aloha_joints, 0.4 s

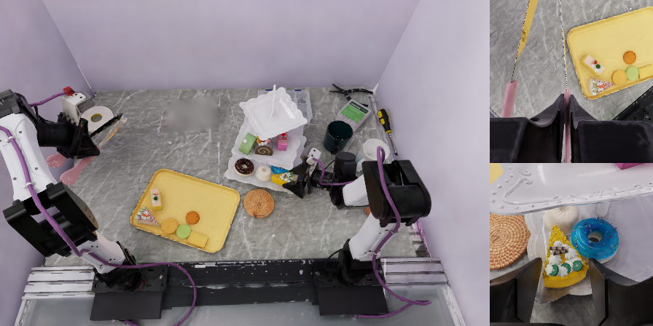R joints 1 97 20 46 -57 -27, 299 -165 50, 45 85 -28, 88 -47 0, 58. L joints 33 89 94 -86 43 63, 279 376 257, 46 -52 -72, -60 -78 17, 5. Camera -192 7 941, 52 -3 -85, -3 -100 2
[0.577, 1.557, 1.635, -1.506, 0.757, 1.103, 0.06, 0.020, 1.697, 0.343, 0.807, -0.997, -0.470, 0.64]

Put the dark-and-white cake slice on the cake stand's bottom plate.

[0.577, 1.557, 1.635, -1.506, 0.757, 1.103, 0.00, -0.101, 1.401, 0.421, 0.371, -1.100, -0.603, 0.65]
